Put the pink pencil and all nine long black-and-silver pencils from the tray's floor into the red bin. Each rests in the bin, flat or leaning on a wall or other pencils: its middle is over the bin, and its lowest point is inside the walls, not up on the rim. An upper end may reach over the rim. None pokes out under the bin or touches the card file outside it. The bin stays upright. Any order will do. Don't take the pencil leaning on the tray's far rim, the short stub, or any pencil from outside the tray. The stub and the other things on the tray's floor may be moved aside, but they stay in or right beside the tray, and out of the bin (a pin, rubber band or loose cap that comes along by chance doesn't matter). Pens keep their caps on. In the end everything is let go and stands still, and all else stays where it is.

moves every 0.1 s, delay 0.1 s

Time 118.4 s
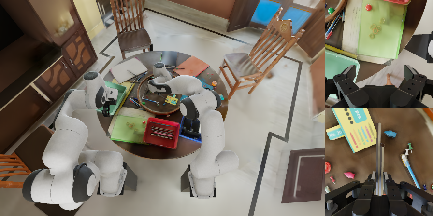C561 R489797452501600500428500431012e543683359 L413741378503600498501498400085e412656261

hold
hold
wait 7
R500496487501499500490
R501492472500497500490
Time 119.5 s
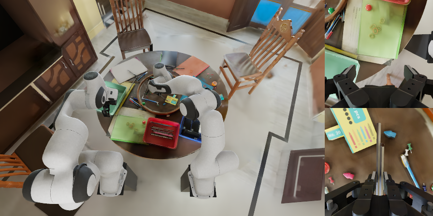C561 R489798451500600500428500431012e543683359 L413741378503600498501498400085e412656261

R502492472
R505488461500496500490
R508484455501495500490
R510482449501495499490
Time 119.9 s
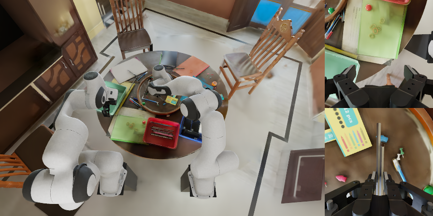C561 R487797445499600500430499429012e544680356 L413741378503600498501498400085e412656261

R511482444500495499490
R512482441500494499490
R512483440500494499490
R512487453501496499490
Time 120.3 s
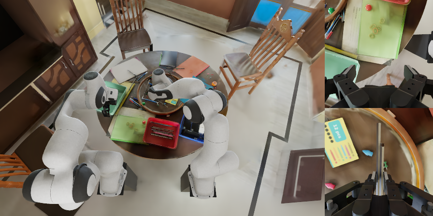C561 R487794432499600499434499425012e546671349 L413741378503600498501498400085e412656261

R513489453501496499490
R512491452501496499490
R512491447501495500490
R511492457501496500490
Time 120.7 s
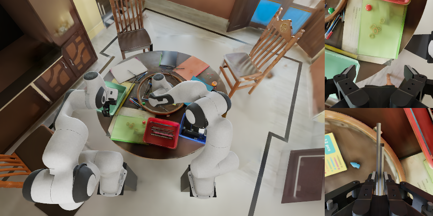C561 R488793420500600500437499422012e547665342 L413741378503600498501498400085e412656261

R512492456501496499490
R512493454501495499490
R512494449501495499490
R511494459501496500490
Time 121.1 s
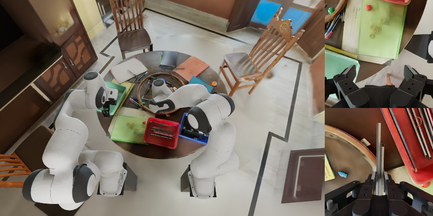C561 R489792408500600499441499419012e548660335 L413741378503600498501498400085e412656261

R512494457501496500490
R512493455501496500490
R512494450501495499490
R511494460502496499490
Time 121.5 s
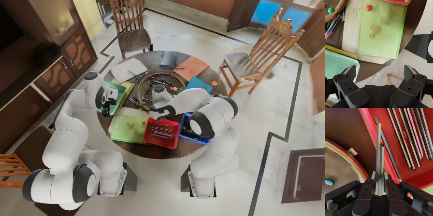C561 R489792397499600499445498417012e549656328 L413741378503600498501498400085e412656261

R511493458502496499490
R511493456502495499490
R511494450502495499490
R510494460502496499490
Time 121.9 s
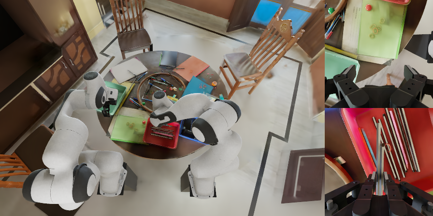C561 R490792385499600498449498414012e550653321 L413741378503600498501498400085e412656261

R510494458502496499490
R511495457502495500490
R511496452502494500490
R510496462503496500490
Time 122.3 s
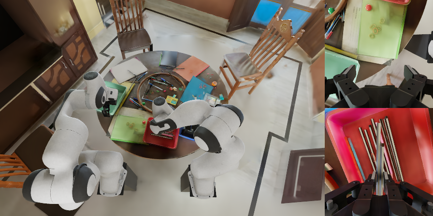C561 R490792373499600498453498412012e550651313 L413741378503600498501498400085e412656261

R510504464503496499490
R510512465503496499490
R509516468502497499490
R508526475
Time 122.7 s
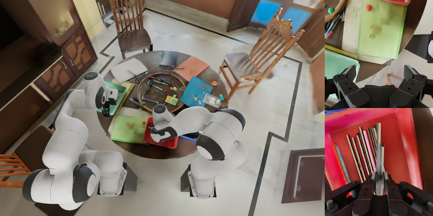C561 R492794363500600499457499410012e551650307 L413741378503600498501498400085e412656261

R506534483
R504534490
R502532494
R502523498
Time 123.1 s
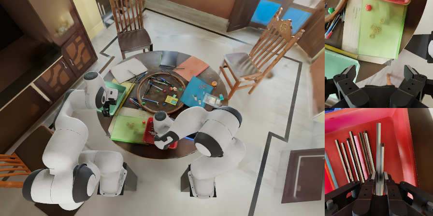C561 R493801358500600501460501409012e549651311 L413741378503600498501498400085e412656261

R502514500
R501506502500502500514
R500502503501501500514
R500501502501501500514
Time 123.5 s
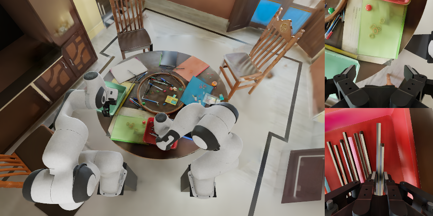C561 R493806357500600500459499409016e548652316 L413741378503600498501498400085e412656261

R500501502501501500506
R501501502
R501502501
hold
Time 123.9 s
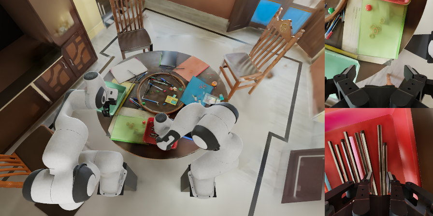C561 R493806358499600500459500409026e548653317 L413741378503600498501498400085e412656261

hold
hold
hold
hold
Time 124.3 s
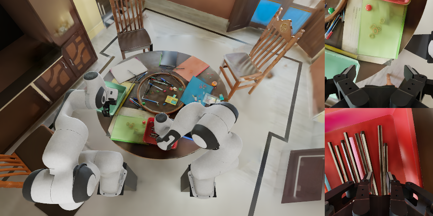C561 R494806358499600500458500409026e548653317 L413741378503600498501498400085e412656261

R499493500
R499487500
R500478500500500499519
R501469499500499499519
R504464498500498498515
R505461498500498498507
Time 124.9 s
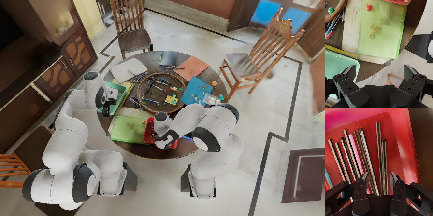C561 R492803358498600500456499410041e548652314 L413741378503600498501498400085e412656261

R507457497500498498540
R507454495500498498540
R506452494500497498540
R506451494500497499534
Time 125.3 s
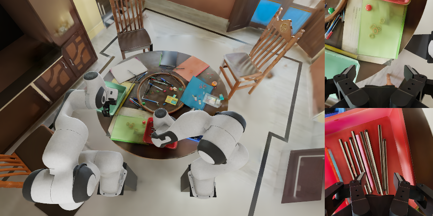C561 R492793359499600500456500410055e552649302 L413741378503600498501498400085e412656261

R506457494500497499525
R507464494499498499517
R507476493498498499508
R507485493
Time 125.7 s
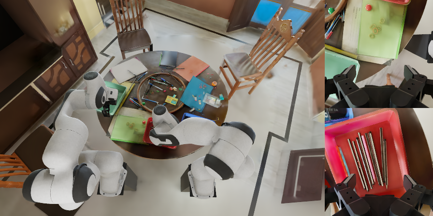C561 R492782359500600503457502410085e556648291 L413741378503600498501498400085e412656261

R506492492497498500500
R505495492497498500500
R504496492497498500500
R504496492497498500500
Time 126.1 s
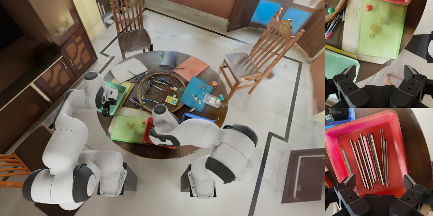C561 R492780359500600502457502410085e557648288 L413741378503600498501498400085e412656261

R504496494
R503496496
R502497498
R502499499
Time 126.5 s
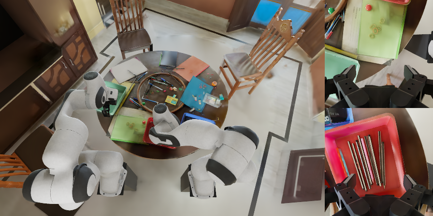C561 R493779358500600500458500409085e558648287 L413741378503600498501498400085e412656261

R502501499
R502502499
R501503499
R501502500
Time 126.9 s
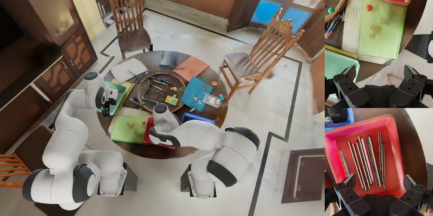C561 R493779358500600500458500409085e558648286 L413741378503600498501498400085e412656261

hold
hold
hold
hold
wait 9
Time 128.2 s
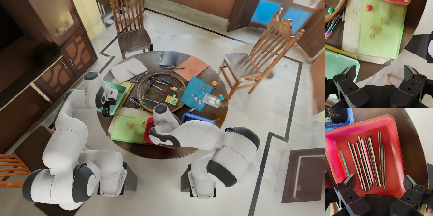C561 R493779358500600500458500409085e558648286 L413741378503600498501498400085e412656261

hold
hold
hold
hold
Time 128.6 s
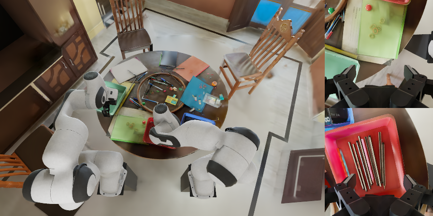C561 R493779358500600500458500409085e558648286 L413741378503600498501498400085e412656261

done
